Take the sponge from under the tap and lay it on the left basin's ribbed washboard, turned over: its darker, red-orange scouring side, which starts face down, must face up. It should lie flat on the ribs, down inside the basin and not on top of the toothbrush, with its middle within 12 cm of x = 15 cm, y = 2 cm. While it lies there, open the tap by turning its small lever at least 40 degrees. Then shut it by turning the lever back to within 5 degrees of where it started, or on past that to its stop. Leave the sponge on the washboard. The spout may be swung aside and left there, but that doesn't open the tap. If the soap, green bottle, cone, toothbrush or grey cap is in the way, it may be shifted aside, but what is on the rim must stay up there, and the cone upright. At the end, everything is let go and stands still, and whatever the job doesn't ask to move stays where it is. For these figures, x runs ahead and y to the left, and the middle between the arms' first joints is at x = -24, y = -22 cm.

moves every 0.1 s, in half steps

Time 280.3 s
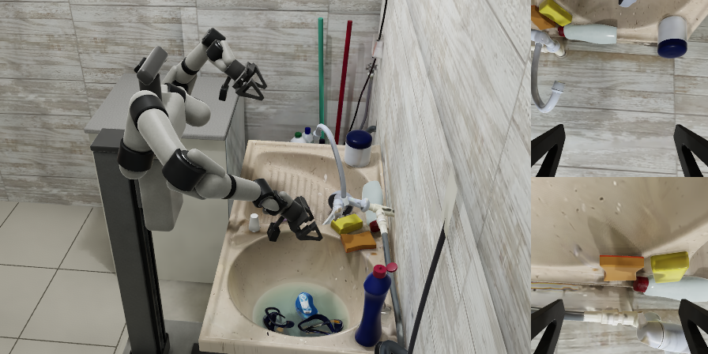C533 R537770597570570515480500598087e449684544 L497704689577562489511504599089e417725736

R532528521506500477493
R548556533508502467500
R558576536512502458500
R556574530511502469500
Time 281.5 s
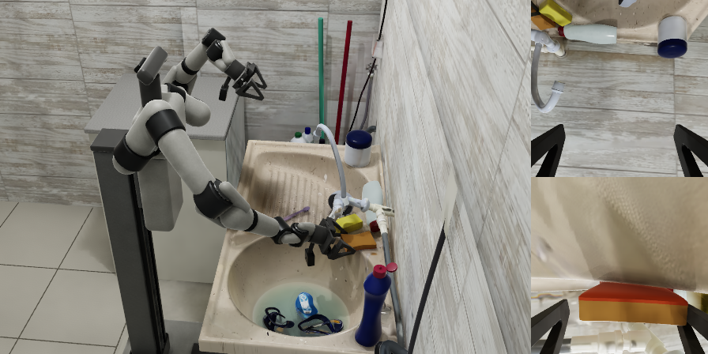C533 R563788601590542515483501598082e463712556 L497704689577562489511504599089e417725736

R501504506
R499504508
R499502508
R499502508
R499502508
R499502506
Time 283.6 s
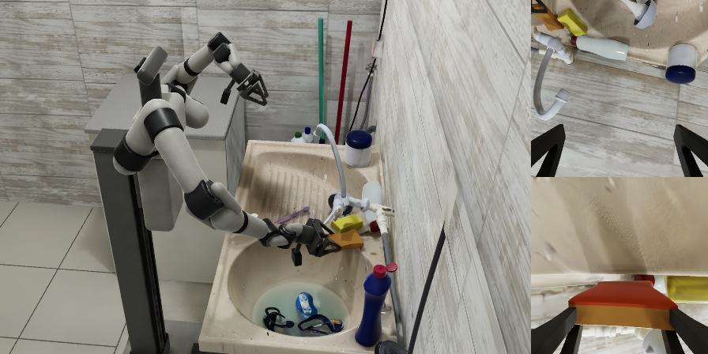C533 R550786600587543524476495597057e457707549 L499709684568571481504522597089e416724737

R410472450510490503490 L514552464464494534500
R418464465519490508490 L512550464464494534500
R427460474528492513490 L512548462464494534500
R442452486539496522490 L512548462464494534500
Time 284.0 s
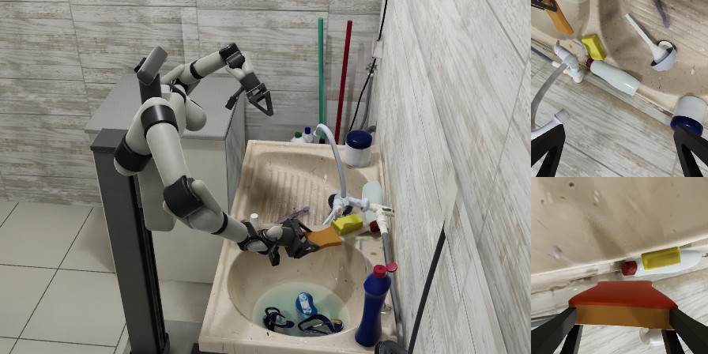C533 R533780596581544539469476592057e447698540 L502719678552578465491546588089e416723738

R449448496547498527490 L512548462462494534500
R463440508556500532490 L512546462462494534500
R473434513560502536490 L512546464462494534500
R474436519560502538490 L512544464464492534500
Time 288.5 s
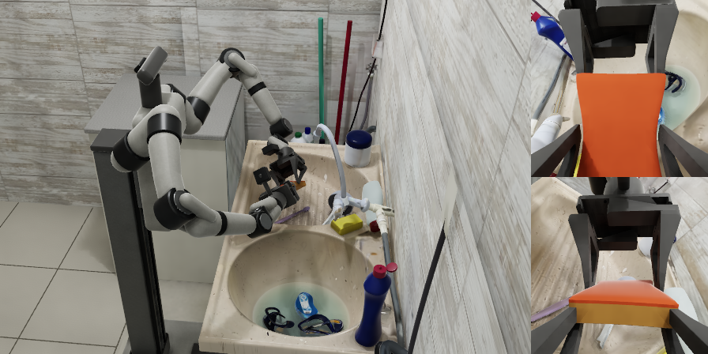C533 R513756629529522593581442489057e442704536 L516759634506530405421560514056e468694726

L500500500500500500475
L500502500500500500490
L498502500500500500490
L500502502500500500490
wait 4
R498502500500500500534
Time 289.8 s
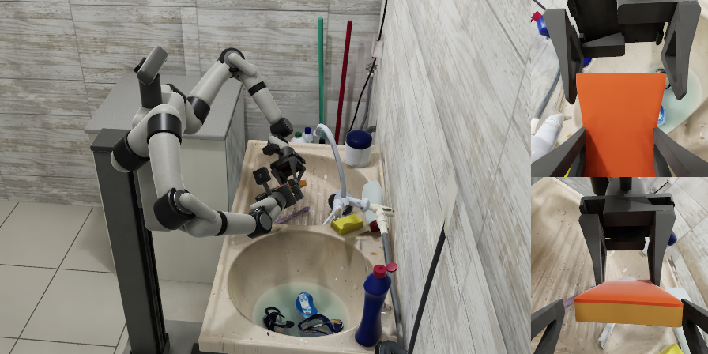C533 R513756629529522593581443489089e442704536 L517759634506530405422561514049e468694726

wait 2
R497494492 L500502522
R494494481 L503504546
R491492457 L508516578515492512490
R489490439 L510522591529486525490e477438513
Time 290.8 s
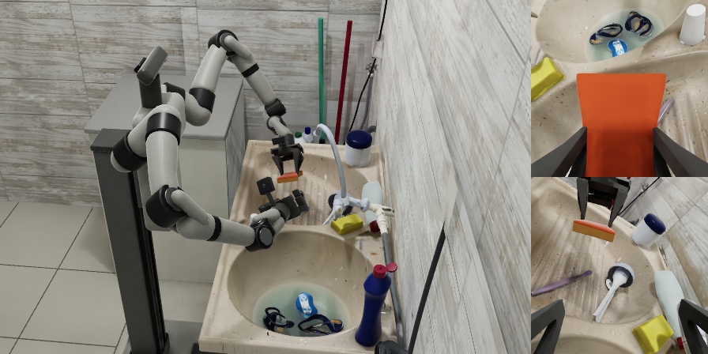C533 R516755612531521593582444486089e439701534 L518769665507562422404526512048e463677726

R538510442502506504500 L501532582545480541490
R544514443502506504500 L499536585545478541490
R553514452504506504500 L497548579538482536490
R556514464505506506500 L500556576534484533490e520506484
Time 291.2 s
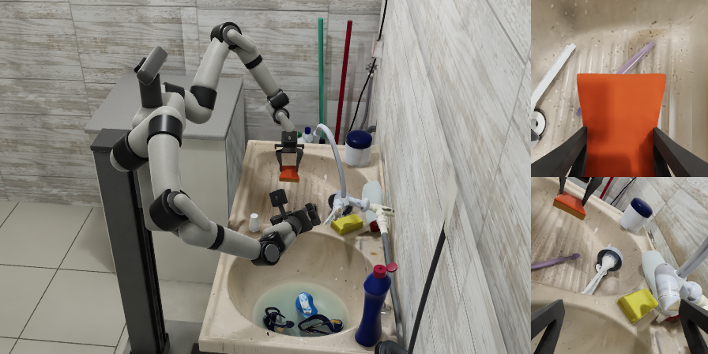C533 R526757600535521591583447481089e441705535 L518778681498583444400498502048e466669719

R561514467505506506500 L499570566527486527490e520534500
R561510469504504504500 L494578551519490522490
R561510473504504504500 L492586541510494515490
R560510479504504504500 L492592533505496511490
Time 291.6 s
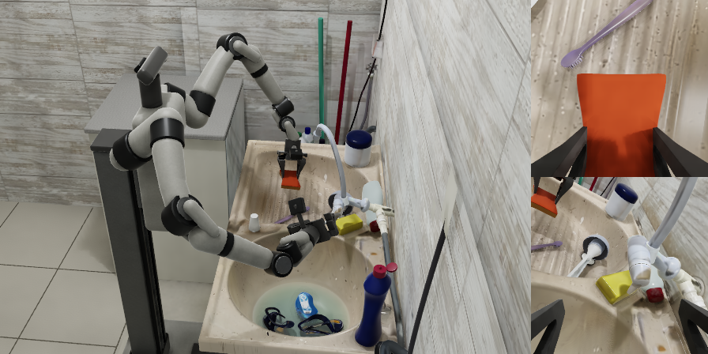C533 R538760593538521590583450477089e447711538 L519793692492588454401488494048e470678720

R554506496 L490582521503498508490
R547502509 L489566511e502562516
R532500513 L494538503e496540515
R521500506 L496522502
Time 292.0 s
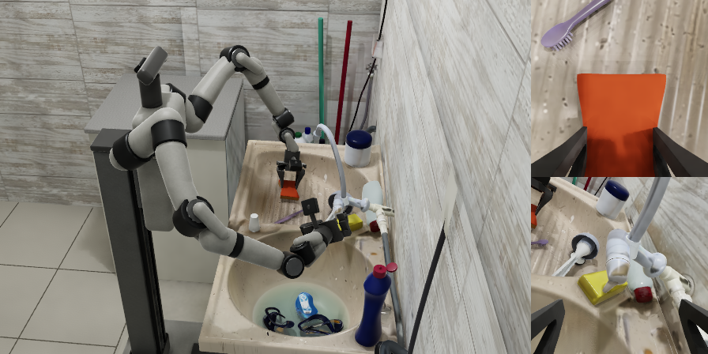C533 R546760595537519591583450476089e452715542 L518804693490589455401485494048e472688721

R510502499 L496510502
R506502497 L498504502
R504502498
R504502496
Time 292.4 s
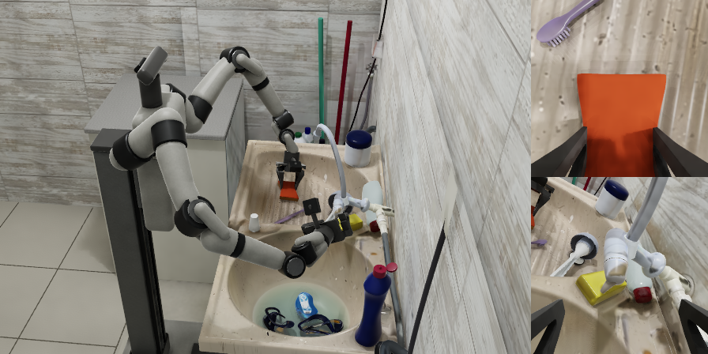C533 R547760595537519591583450476089e453716543 L518805694490589455401485494048e472689722

R502502496
R502502496
hold
hold
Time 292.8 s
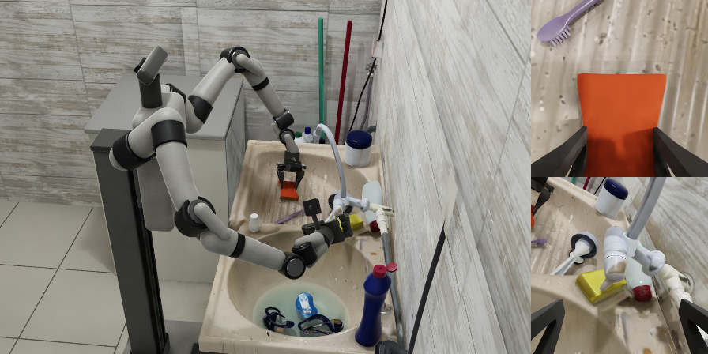C533 R547760594538519591583450476089e453716543 L518805694490589455401485494048e472689722

hold
hold
hold
R503502508500500500463 L500500500500500500525
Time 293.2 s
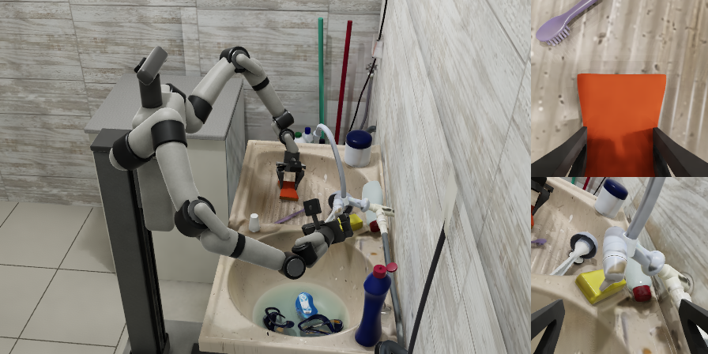C533 R547760594538519591583450476082e453716543 L518805694489589455401485494052e472689722

R506504515500500500463 L500500500500500500525
R510510533500500500477 L502480504500500500516
R515516543 L505460506
R515516549 L510418519
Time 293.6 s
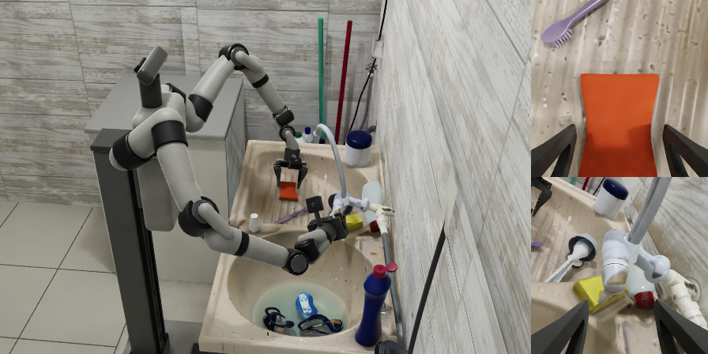C533 R550762601538519591584451476051e455718546 L518800695488588455402484494071e470685722

R513516549 L510392533
R510514539 L514380539
R509514531 L516378534
R506510519 L511410525e462448506
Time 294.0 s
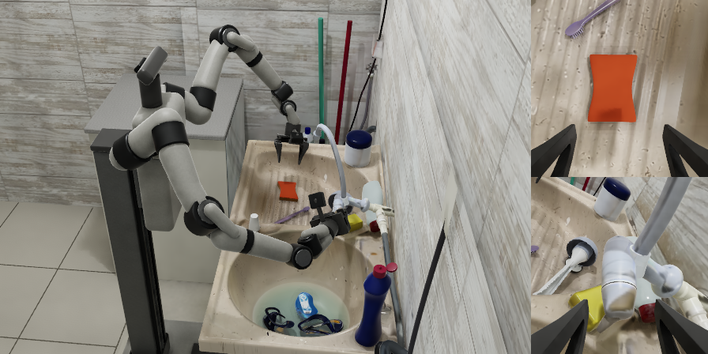C533 R552764608537519591584451476051e458720549 L519779704489589456401484493071e464671722

R504506514 L508440515e473470507
R503502506 L500474502
R500502502 L496492498
L498498496
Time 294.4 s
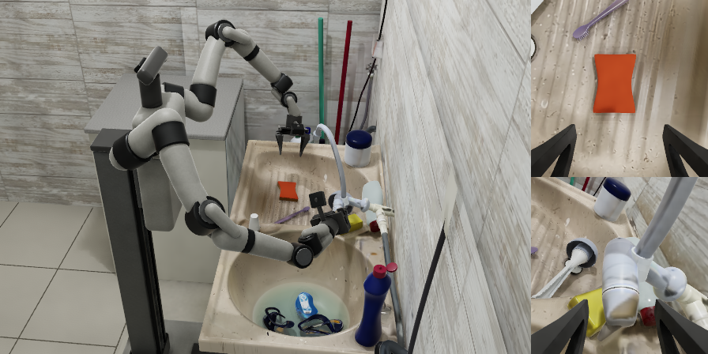C533 R552764609537519591584451476051e458721550 L520774705489589455401485494071e461668723

L500496496
hold
hold
hold
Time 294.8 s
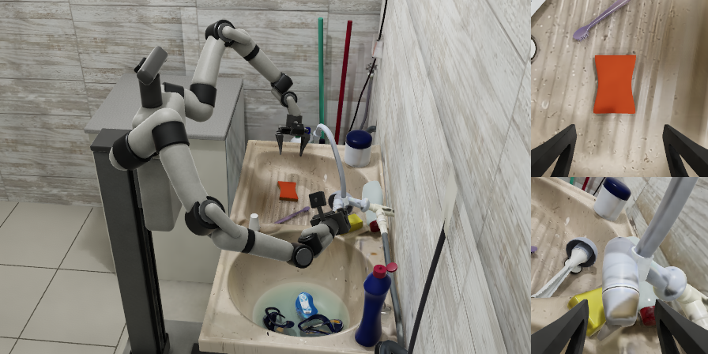C533 R552765609538519591584451476051e458721550 L520774705490589455401485494071e461668723

hold
hold
hold
R500500500500500498461
R500500500500500498461
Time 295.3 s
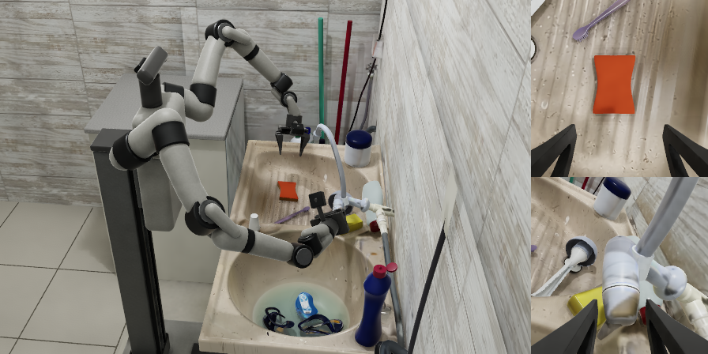C533 R552765609538519591583450476032e458721550 L520774705489589455401485494071e461668723

R500502500500500500476
R500500500500500500486
R500500500500500500486
R500500500500500500486
R500500500503498508490
R500500500504496516490
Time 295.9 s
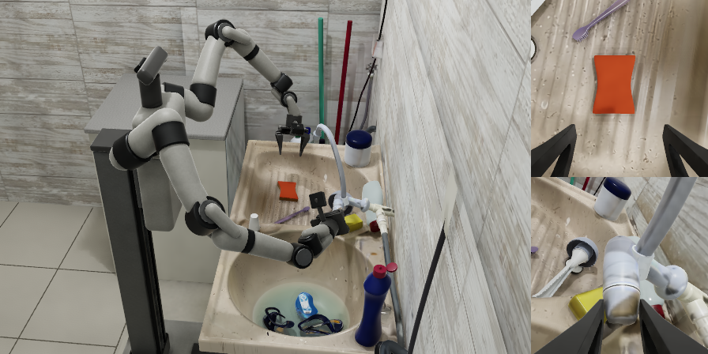C533 R552765609537519591585453476027e458721550 L520774705489589455401485494071e461668723

R500500500506492534490
R500502500507490549490
R500502500508490555490
R500502500508490557490
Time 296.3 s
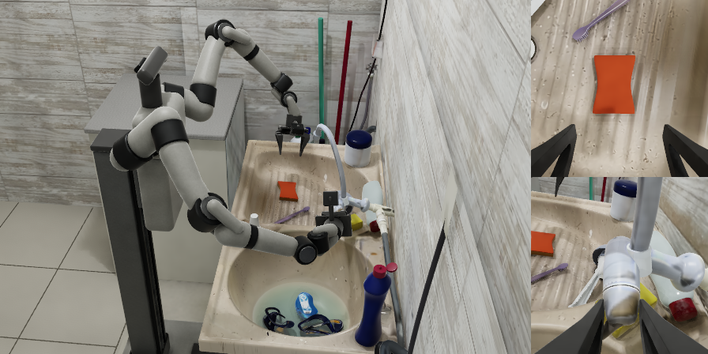C533 R552765609523523595597487480027e460718551 L520774705489589455401485494071e461668723

R500502500508488557490
R502500500508488555490
R502500502508492551490
R502500502507492546490
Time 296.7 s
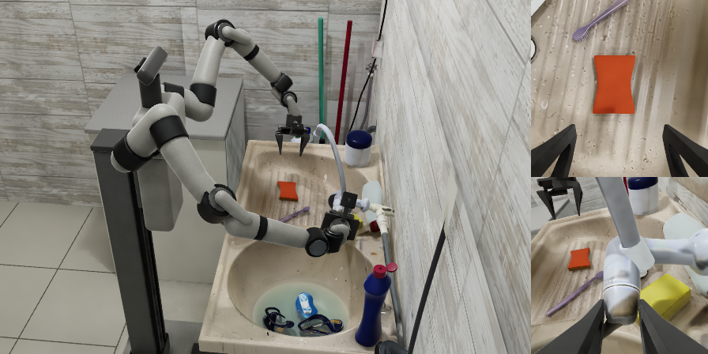C533 R552765609505523597596526489027e466716556 L520774705489589455401485494071e461668723

R502502502505494532490
R502502502502498518490
R502502502499500508490
hold
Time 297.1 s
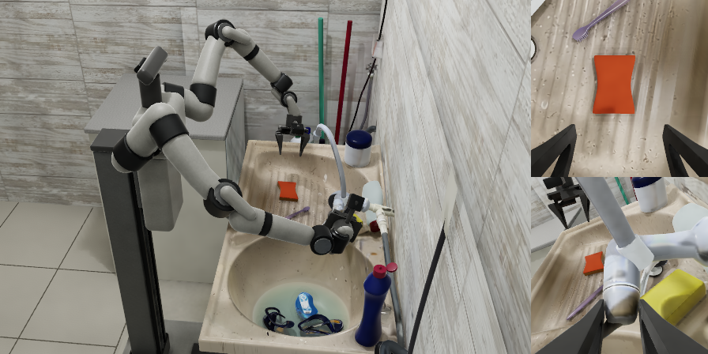C533 R552765609500521598592538492026e469715560 L520774705489589455401485494071e461668723

hold
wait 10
R502502502497502492490
R502502502496504484490
R504502502492508465490
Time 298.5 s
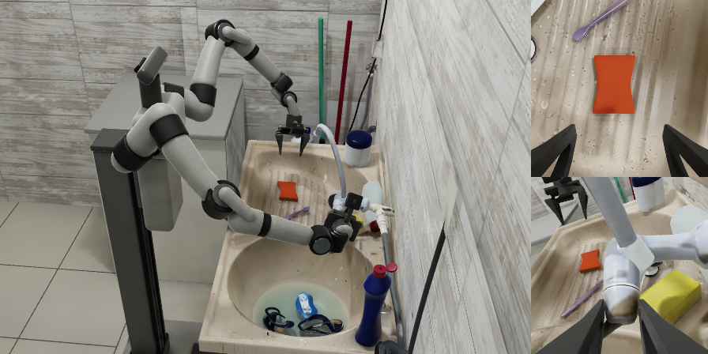C533 R552765609503523597595529490026e467715558 L520774705489589455401485494071e461668723

R504502498491512453490
R504502498492514447490
R504502498492514445490
R504502500492514445490
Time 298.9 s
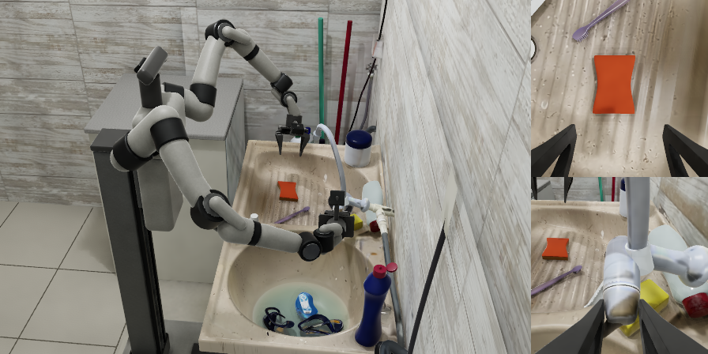C533 R552765609520525595598490482026e461718551 L520774705489589455401485494071e461668723

R504502498492514447490
R502502500493512453490
R502502500493510458490
R502500500497508472490
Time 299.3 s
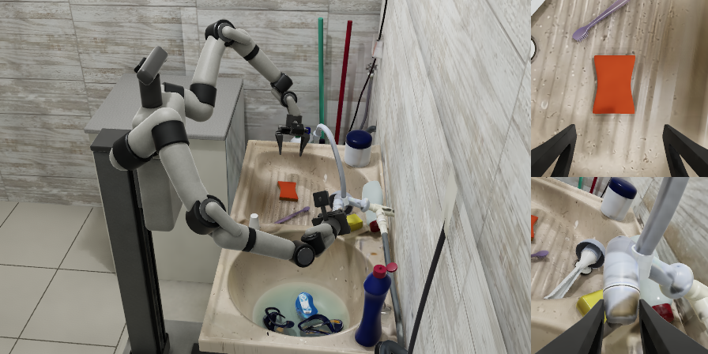C533 R552765609534521592588457478026e459720550 L520774705489589455401485494071e461668723

R502500500498506482490
R502502500501504492490
hold
hold
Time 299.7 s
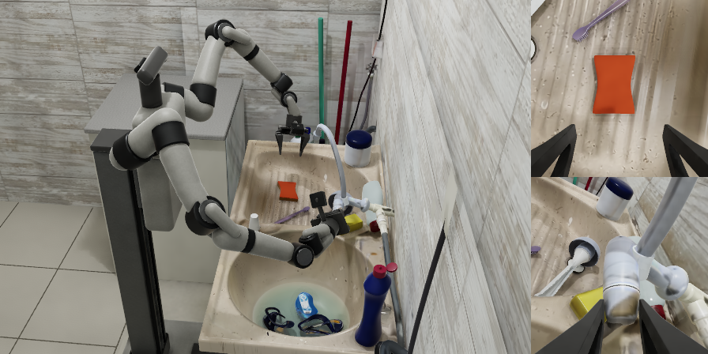C533 R552765609536520591585452477026e458721550 L520774705489589455401485494071e461668723

hold
hold
R500502502500502500540
R500502502500502500540
R498500502500498500534
